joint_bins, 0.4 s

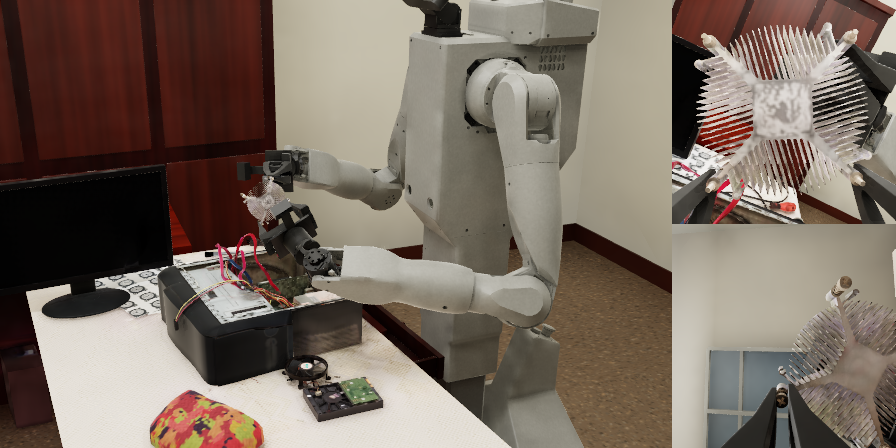R joints -3 -28 16 122 -137 -29 -21, 506 -28 391, 47 87 12, 2 13 -99, 7. L joints 4 23 -18 -103 51 23 53, 507 11 306, 19 -95 25, -90 -6 43, 82. Torso joints -231. Base. Head 0 48. Camera 933 1580 881, -32 -88 -34, -94 34 0

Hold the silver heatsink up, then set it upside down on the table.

128 128 128 128 128 128 129 89 128 128 128 128 127 129 127 198 128 128 128 128 128 128
